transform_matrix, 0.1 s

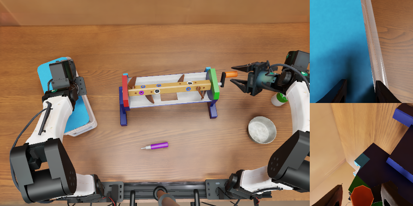R 384 -255 204, 50 67 -55, -71 -5 -70, 45. L 394 346 117, 53 23 -82, 23 -97 -12, 31. Camera 29 40 917, 33 -1 -94, -2 -100 1
right matrix: 0.497 -0.709 0.501 0.384 -0.743 -0.049 0.668 -0.255 -0.449 -0.704 -0.550 0.204; gripper: 0.045
left matrix: 0.815 0.233 0.530 0.394 0.129 -0.965 0.227 0.346 0.564 -0.117 -0.817 0.117; gripper: 0.031

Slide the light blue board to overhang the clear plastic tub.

right matrix: 0.497 -0.709 0.501 0.384 -0.742 -0.049 0.668 -0.255 -0.449 -0.704 -0.550 0.204
left matrix: 0.834 0.195 0.517 0.384 0.084 -0.969 0.230 0.359 0.546 -0.149 -0.825 0.114; gripper: 0.030
